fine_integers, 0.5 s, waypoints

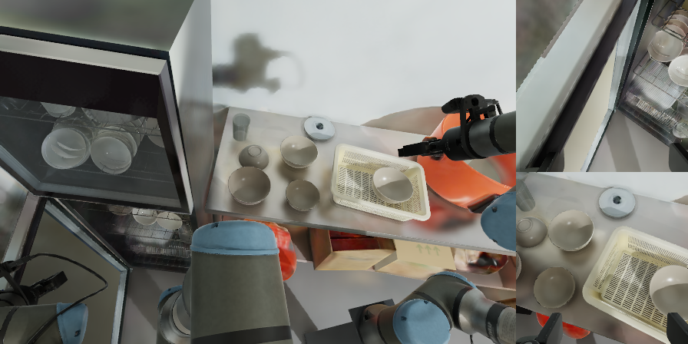R 378 -354 436, 51 2 -86, 0 -100 -2, 88. L 289 638 157, 50 18 -85, 34 -94 1, 88. Camera 46 195 939, 53 -20 -82, -21 -97 10
37824,-35407,43639,-30079,127,-8308,8760,28924,63801,15684,-28902,-5147,-8368,8750

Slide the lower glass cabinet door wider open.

37824,-35407,43640,-30079,127,-8309,8760,29136,64779,15884,-28725,-5339,-8230,8760
